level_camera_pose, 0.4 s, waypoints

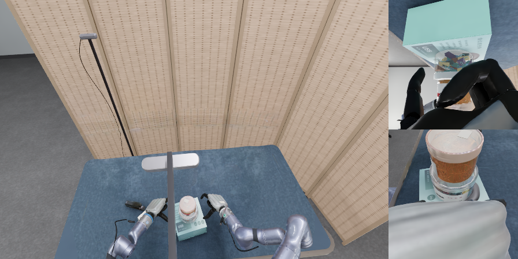R 28 1066 462, -79 61 -7, -9 0 100, 97, tips -16 71 140, -22 152 145, -31 82 98, -43 82 79, -60 84 69. L -144 1071 449, 79 62 4, -5 0 100, 96, tips 1 65 145, 7 147 154, 20 80 97, 33 81 78, 48 86 68. Camera 1221, -2 71 71, 100 2 0
R507767366421561493491500600097t500500500i500500500m500500500r500500500l500500500 L464768362579562504495500600096t500500500i500500500m500500500r500500500l500500500

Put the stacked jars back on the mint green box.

R514763366421561492490500599103 L457763362579561504495500600103
